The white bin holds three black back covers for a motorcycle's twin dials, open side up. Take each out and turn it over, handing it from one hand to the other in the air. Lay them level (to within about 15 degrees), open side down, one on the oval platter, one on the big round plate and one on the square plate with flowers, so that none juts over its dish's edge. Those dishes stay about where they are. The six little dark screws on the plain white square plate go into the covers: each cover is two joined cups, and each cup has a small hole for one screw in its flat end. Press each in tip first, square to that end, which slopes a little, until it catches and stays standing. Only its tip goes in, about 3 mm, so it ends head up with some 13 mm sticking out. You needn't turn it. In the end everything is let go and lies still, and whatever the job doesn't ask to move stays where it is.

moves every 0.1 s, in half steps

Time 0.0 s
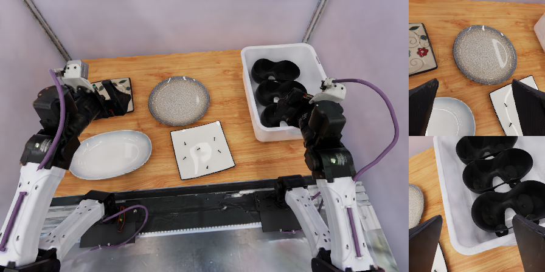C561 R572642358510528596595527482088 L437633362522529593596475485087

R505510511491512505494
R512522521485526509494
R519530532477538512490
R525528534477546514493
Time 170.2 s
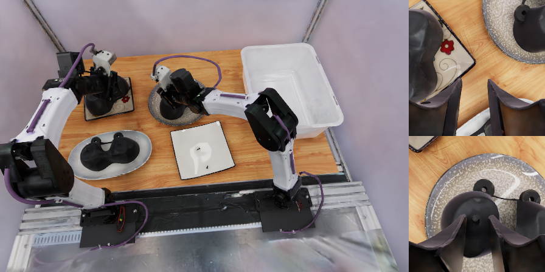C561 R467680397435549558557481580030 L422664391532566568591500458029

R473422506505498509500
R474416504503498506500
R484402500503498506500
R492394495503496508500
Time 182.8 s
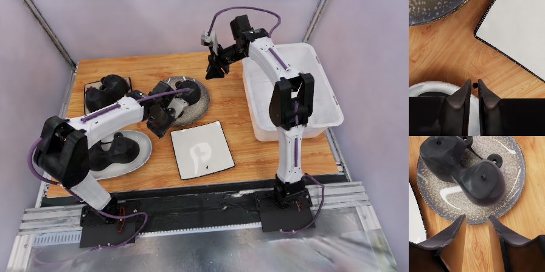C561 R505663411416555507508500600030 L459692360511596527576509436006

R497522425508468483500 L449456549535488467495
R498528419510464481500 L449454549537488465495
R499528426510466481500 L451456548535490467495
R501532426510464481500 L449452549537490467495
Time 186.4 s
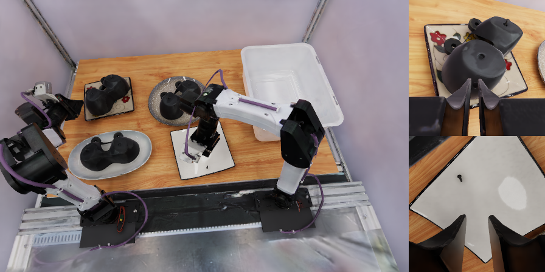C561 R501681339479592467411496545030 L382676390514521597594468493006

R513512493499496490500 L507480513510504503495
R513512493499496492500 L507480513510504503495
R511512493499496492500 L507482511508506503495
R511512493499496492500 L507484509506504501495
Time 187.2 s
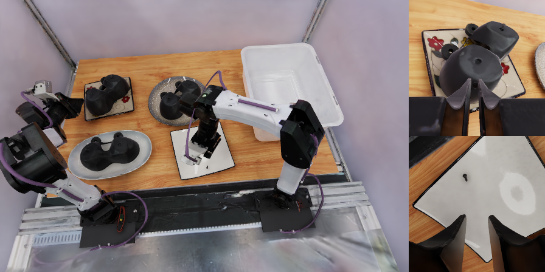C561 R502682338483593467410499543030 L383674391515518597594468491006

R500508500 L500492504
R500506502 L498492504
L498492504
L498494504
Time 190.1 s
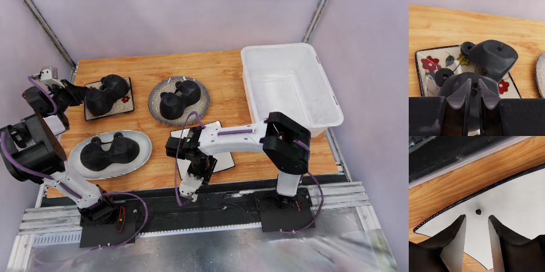C561 R503700329506600492407508535030 L385672403517518597595471489006

R499524506512502497500 L498512496
R499518506510504499500 L499514494
R501512506510504501500 L499514494
R501510506508504501500 L499514494
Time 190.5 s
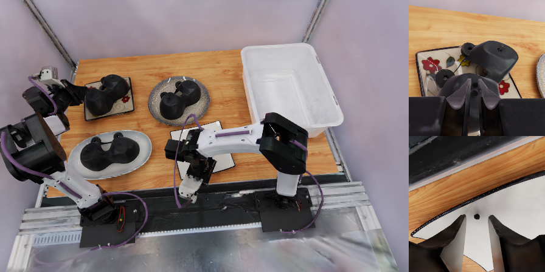C561 R503701329506600494407508535030 L385672404517517597595471489006

R503510506508502499500 L499514494
R501508506508502501500 L501512494
R501508506506502501500 L500506496
R502506504
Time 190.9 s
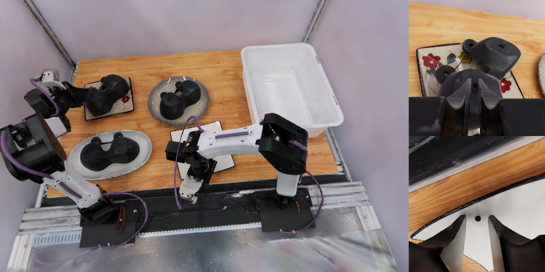C561 R503703329507600496407508536030 L385674403516518597595472490006

hold
hold
hold
hold
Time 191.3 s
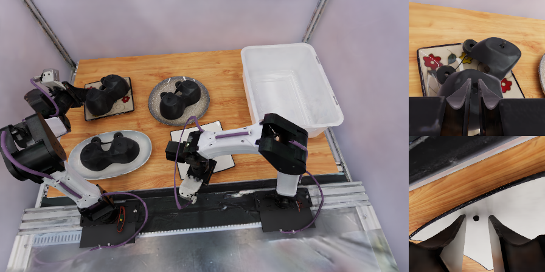C561 R503703330506600497407507537030 L385674403515518597596472490006

hold
R502500498498484500494 L502504500
R504500498498468502494 L502508500
R502502498498464502493 L504512500
R500500498500464504500 L504516502
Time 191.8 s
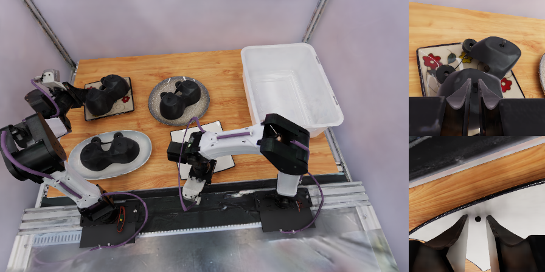C561 R504703329507600497404507528023 L385674403516518597596472490006

R498504498500474504500 L504520502
R498506498500482504500 L504522502
R498506498498488502500 L504522502
R498506498498492502500 L506524503
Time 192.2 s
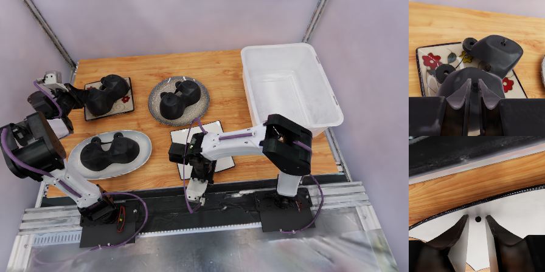C561 R504703329506600498403506522023 L386676403515517597596473490006

R498504498498494502500 L513540495491500493495
R498506496498494502500 L513550491485500489495
R498504496498494502500 L513554487483500488495
R498504496 L515560485479502486495
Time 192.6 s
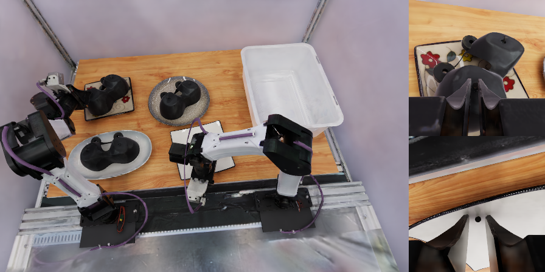C561 R504703329506600498402506520023 L386677403515517597596474490006

R498504498 L516562481477502484495
R498504498 L518568480475502484495
R498504498 L520574478472502481495
R498504498 L520580476470502481495
R498504496 L523584472468502479495
R498504496 L525590470466502479495
R498504498 L525592470466502477495
R498504498 L525592470466502477495
R498504496 L525592470466502477495
R498504496 L525592470466502477495
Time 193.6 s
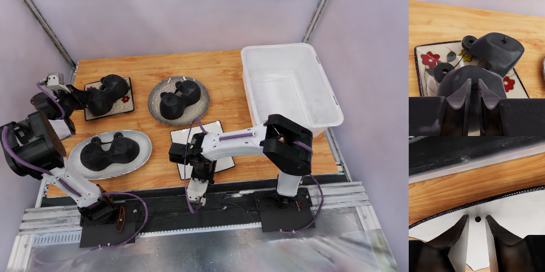C561 R504703329506600499402506520023 L386677403515516598596474490006

R498504498 L525592470466502477495
R498504498 L525592470464502477495
R498504496 L525592470464502477495
R498504498 L525592470464502477495
R498504498 L525590470466502479495
R498504498 L525590470466502479495
R498504496 L525590470466502479495
R496502496 L527594468464502477495
R497498494 L529600465462502474495
R495496493 L530602463460502474495
R495498493 L532602463460502474495
R495498493 L531602465460504474495
R497500494 L531602465460504474495
R497504494 L529602465460504474495
R497504494 L530602463460502474495
R497504494 L531602465460502474495
R497504494 L532602463460504474495
R497504494 L531602465460504474495
R497504494 L531602465460504474495
R497504494 L530602463460502474495
R497504494 L531602465460502474495
R497504494 L532602463460504474495
R497496494 L521574474472502481514
R495488493 L512546483481500488510
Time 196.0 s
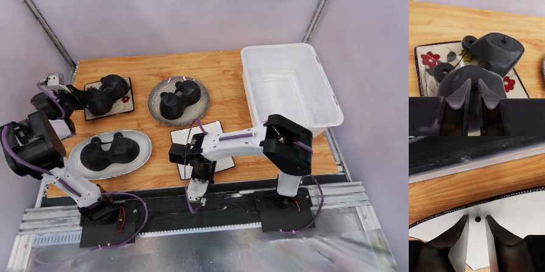C561 R504703329506600499402506519023 L386678403515517597596473490011

R495486493 L509540485485500491508
R495486493 L498504498498500498514
R495486493 L489476509510498505514
R495486493 L487470511511498507511
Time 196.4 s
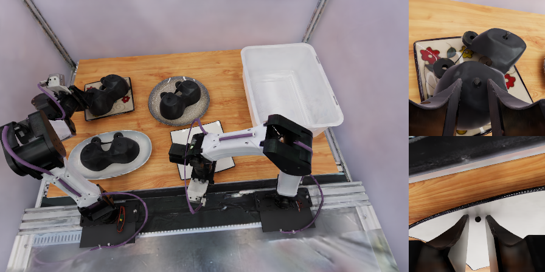C561 R504703329506600499402506519023 L386679403514518597596473491029

R495486493 L489460513515498509500
R495486493 L491452513515500509500
R492492495 L489452507510500505500
R494496497 L490452503504502502500
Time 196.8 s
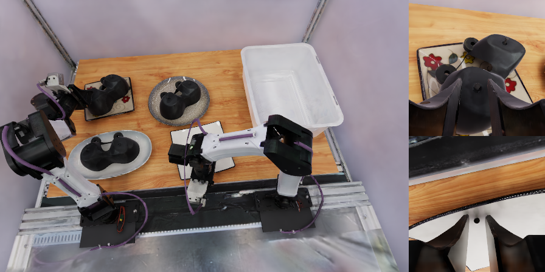C561 R503703328505600497402506518023 L386677403514515598596475490029

R498500502 L488444499500502500500
R498502504 L484432497498502498500
R498504504 L481414484
R500506504 L475408469
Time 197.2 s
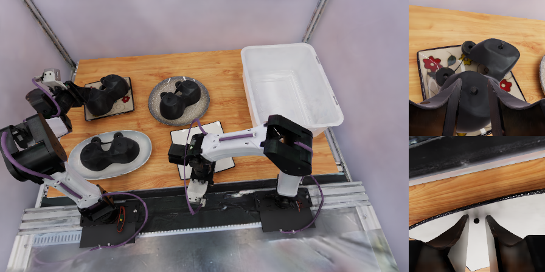C561 R503703328505600497402506518023 L385672402514517597596474490029

R500506504 L477424470
R502506502 L483432468502504500540
R502506502 L491442471502504500540
R502506502 L493446469500504498530
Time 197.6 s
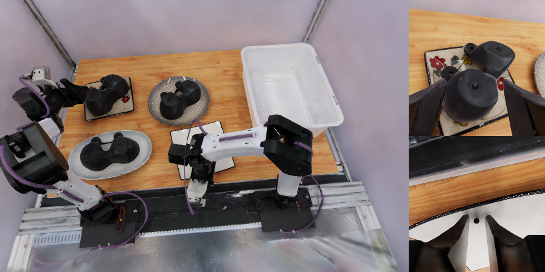C561 R503703328505600497402506518023 L383665398514517597596473491068

R502506502 L491442471
R502506502 L492444475
R502506502 L492450479
R502506502 L492454483
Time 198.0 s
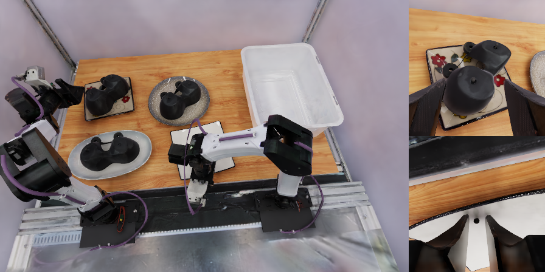C561 R503703328505600497402506518023 L382662394514518597596472491069

R502506502 L492452483506504503500
R502506502 L492448483506504503500
R502506502 L493446485506504505500
R502506502 L493450489506504503500
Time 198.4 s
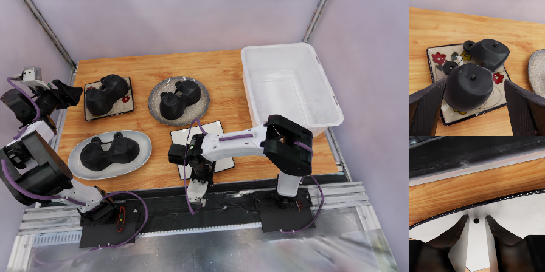C561 R503703328505600497402505518023 L382660392515518597596472491069

R502506502 L495456493506502503500
R502506502 L494462495506502503500
R502506502 L494464495506502503500
R502506502 L494464495506502503500
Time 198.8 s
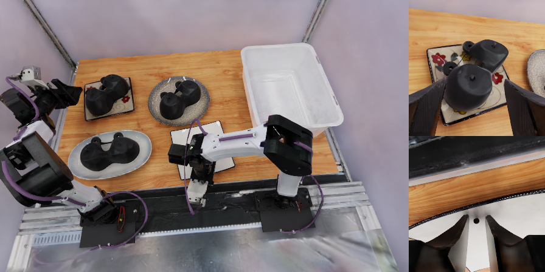C561 R503703328505600497402505518023 L382660392515518597596472490069

R502506502 L494464495506502503500
R502506502 L494466497506502503500
R502506502 L496474500
R502506502 L500488500
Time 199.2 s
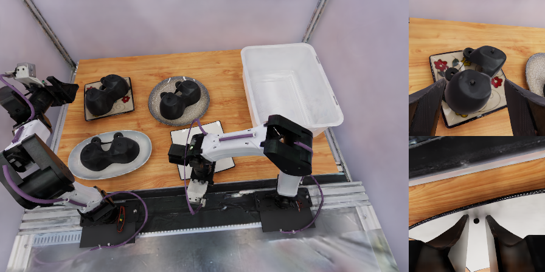C561 R503703328505600497402505518023 L381655392516515598596475489069

R502506502
R502506502 L500506500
R502506502 L500506500
R502506502
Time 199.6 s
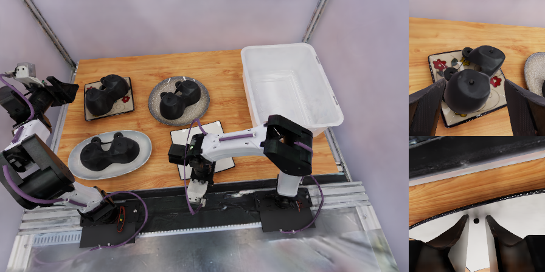C561 R503703328505600497402505518023 L381655392516515597596474488069

R502506502
R502506502
R502506502
R502506502
R502506502
R502506502
R502506502
R502506502
R502506502
R502506502
R502506502
R502506502
R502504502
R502504500
R502504500500500498492
R502504500500502498492
R502504500500500498493
R500504500 L498504500
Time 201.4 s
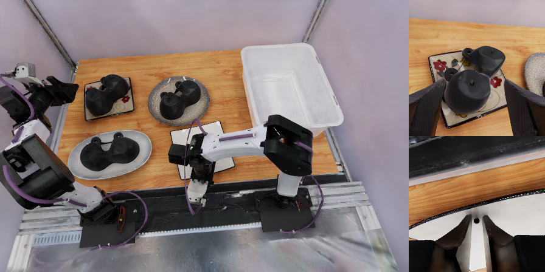C561 R503703328505600498402505518016 L381655392516515598596474488069

R500504500 L498504500
L498504500
R500504500500500500485 L500504500
R500504500500500500485 L500504500
R500504500500500500491 L500504500
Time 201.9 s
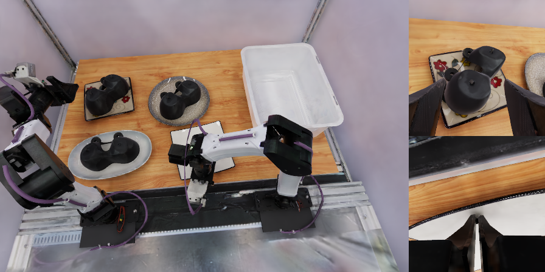C561 R503703328505600498402506518006 L381655392516515598596475488069

R500504498500500500495
R500504498500500500495
R500502498500500500495
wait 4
R500478500
R500454498
R492438501496506504495
R482422504493510507495
R467420511488520517495
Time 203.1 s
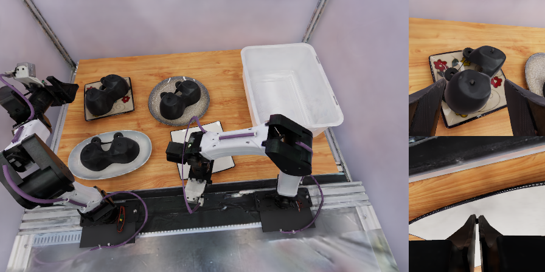C561 R501701328504600496402505518006 L381655392516515598596474488069

R458426516484528523495
R456434522477538526495
R450438523475542528495
R442442521473542530495
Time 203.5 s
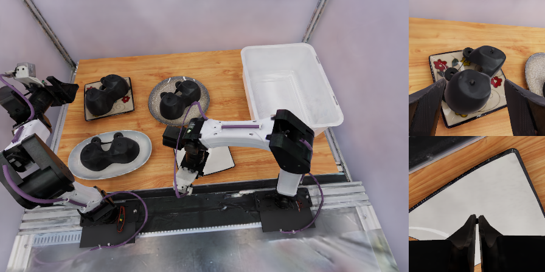C561 R493693331489598486406494533006 L381655392516515598596474488069

R440448518471542529495
R438452518471544529495
R430448521473544534495
R424444523473544536495
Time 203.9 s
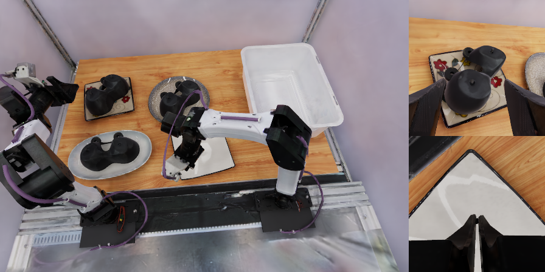C561 R486690333475594476415490552006 L381655392516515598596474488069

R419442525472544538495
R417440526472546540495
R415440528472546540495
R415436530474546542495
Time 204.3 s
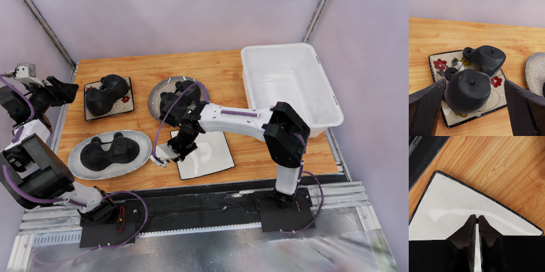C561 R478688336457586472429488569006 L381655392516515598596474488069

R411434532474546542495
R410430534474546544495
R410432534474546544495
R412432536474546542495
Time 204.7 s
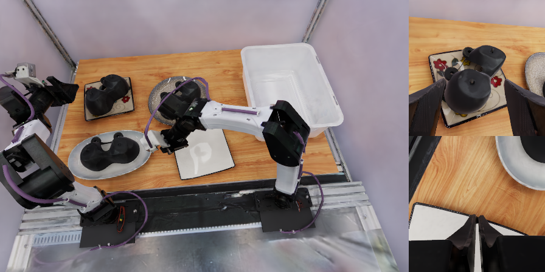C561 R468683339439574473447486583006 L381655392516516597596474489069

R416436536472546542495
R420442535470546539495
R422444537470546539495
R422440539472546542495
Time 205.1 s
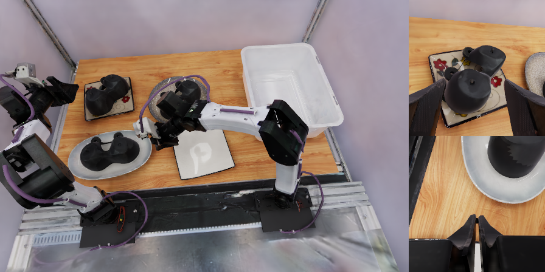C561 R458680342424561478466492594006 L381655392516516597596474489069

R420434541474546544495
R420430543474546544495
R417428544476548544495
R421428547478548542495
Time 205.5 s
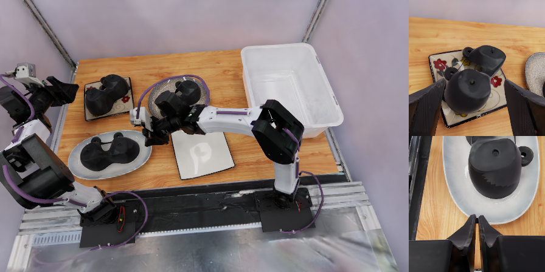C561 R449677345413547486485502599006 L381655392516516597596474489069

R429430548480546540495
R440432539484540537495
R449446529491530529495
R460458522496522524495
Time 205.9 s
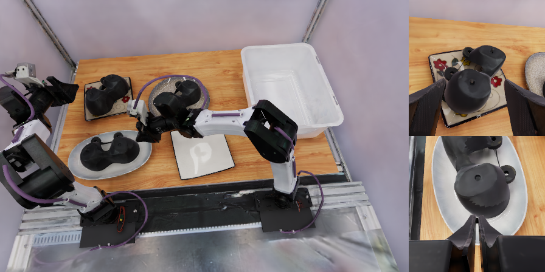C561 R442675348407537496500510599006 L381655392516516597596474489069

R466468521500516518495
R472474519500514516495
R474472520503512514495
R474470518504512516495
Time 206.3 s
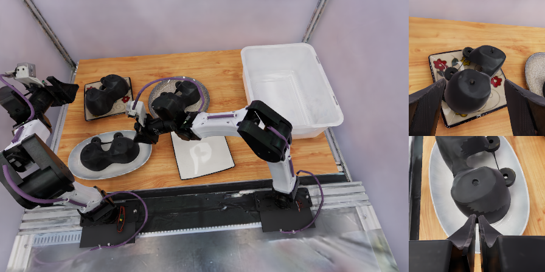C561 R440678348406535498502513599006 L381655392516516597596474489069

R474470518505512515495
R476466516505512515495
R482464516505510515495
R484460519505510515495
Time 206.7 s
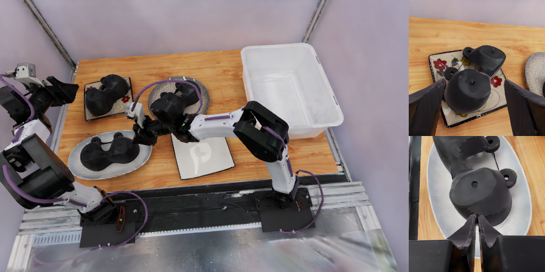C561 R438679348406534499504513599006 L381655392516516597596474489069

R486456519507508513495
R488460517505508513495
R490462517505508511495
R491462515505508511495
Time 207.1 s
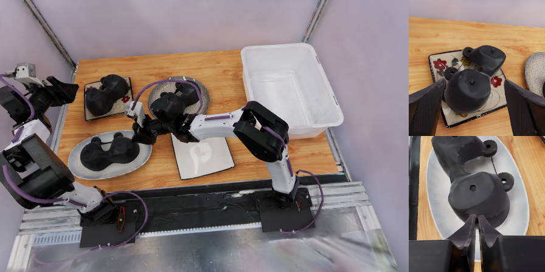C561 R438678349405532501505513599006 L381655392516516597596474489069

R491466513505506509495
R493470509503504506495
R495472506503502506495
R496474502503500506495
